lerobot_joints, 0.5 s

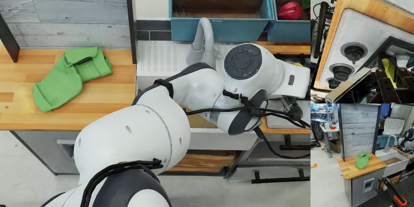R joints -12 101 -49 -46 49 159 25, 657 -528 51, 23 -51 -83, 90 44 -2, 11. Camera 230 -196 922, 41 0 -91, 0 -100 0
{"j1.pos": -12.1, "j2.pos": 100.5, "j3.pos": -49.3, "j4.pos": -46.3, "j5.pos": 49.4, "j6.pos": 158.9, "j7.pos": 24.7, "grip.pos": 13}

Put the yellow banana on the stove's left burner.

{"j1.pos": -13.3, "j2.pos": 100.5, "j3.pos": -47.8, "j4.pos": -44.9, "j5.pos": 46.9, "j6.pos": 159.3, "j7.pos": 26.8, "grip.pos": 50}
